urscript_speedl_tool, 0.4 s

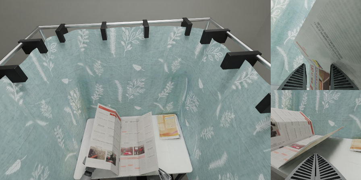R 156 1209 317, -53 13 84, 85 0 53, 0. L -305 1109 520, 32 -30 90, 89 -22 -39, 61. Camera 1291, -2 71 70, 100 2 0

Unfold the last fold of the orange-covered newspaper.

speedl(in_tool([-0.014, 0.009, -0.003, -0.03, -0.02, 0.01]), a=5) # right
rq_move(255) # right
speedl(in_tool([0.003, 0.001, 0.002, 0.00, 0.00, 0.00]), a=5) # left
rq_move(126) # left
